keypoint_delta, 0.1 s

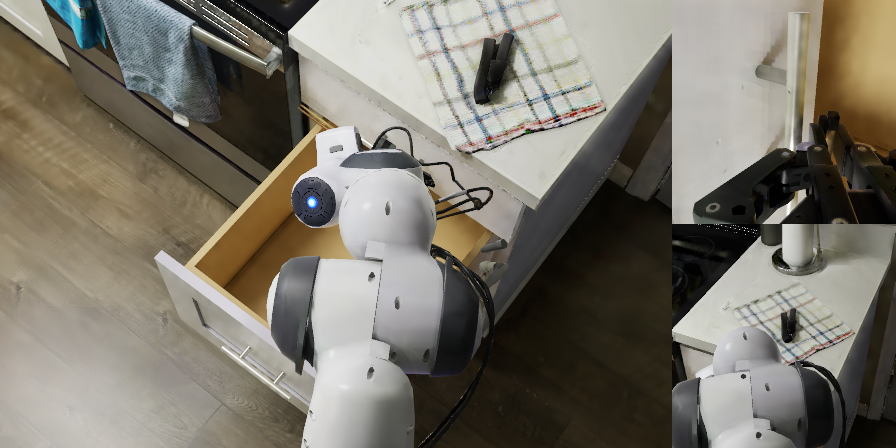R 78 1455 786, 32 77 55, -48 63 -60, 13. Camera 1296, 0 90 43, 100 0 0

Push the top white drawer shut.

R492491480484519483495501497
